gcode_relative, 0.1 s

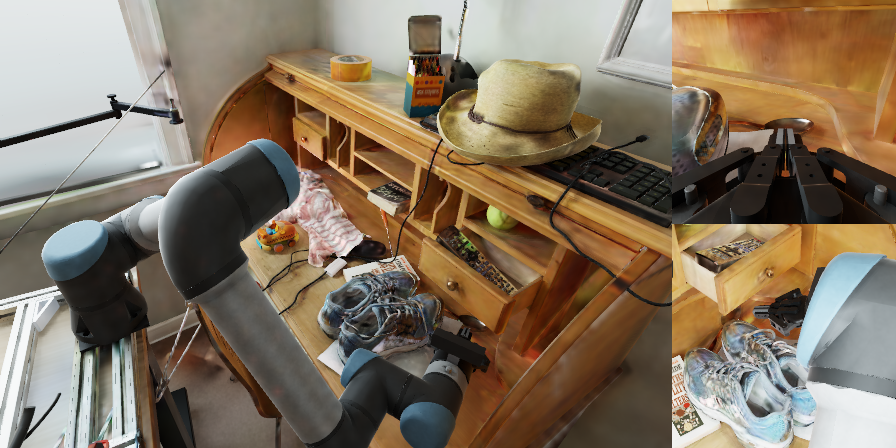R 639 -463 178, 86 43 -28, 45 -89 -1, 1. Camera 121 -761 856, 43 69 -58, 85 -53 0

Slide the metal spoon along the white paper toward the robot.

G91 G1 X3.3 Y1.4 Z-0.8 A-0.1 B-0.2 C0.4 S0.0
